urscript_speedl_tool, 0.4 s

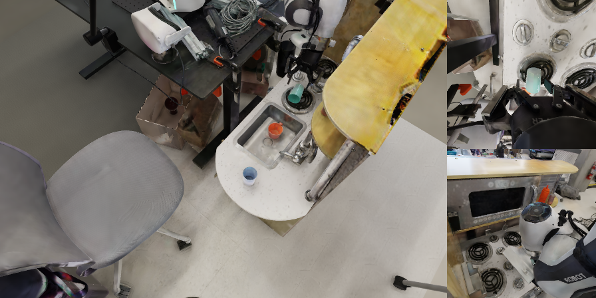R 287 866 717, -15 96 -25, 88 1 -47, 68. Camera 934, 0 89 45, 100 0 0

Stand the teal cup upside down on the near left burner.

speedl(in_tool([0.007, 0.000, 0.029, 0.01, 0.01, 0.00]), a=5)
rq_move(58)
